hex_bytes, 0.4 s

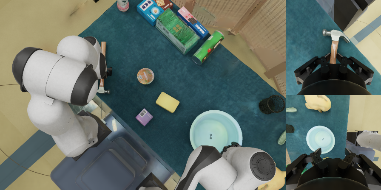R 288 921 -65, -2 100 -1, -71 -2 -71, 85. L -227 1222 342, 1 98 -19, -100 0 -8, 25. Camera 1238, 0 98 19, 100 0 0

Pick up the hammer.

80080080080080080000480F8057AE8008008006EF
